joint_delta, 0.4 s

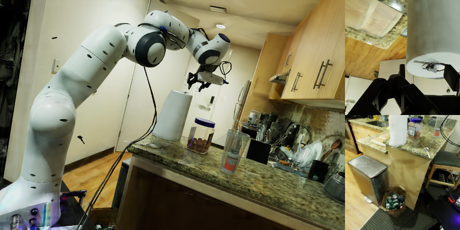R joints -15 25 26 -67 23 115 -61, 760 168 324, 34 57 -75, -87 49 -2, 61. Camera -211 -669 341, 71 69 -15, 70 -66 26

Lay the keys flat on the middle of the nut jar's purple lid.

R509543528565516464443501
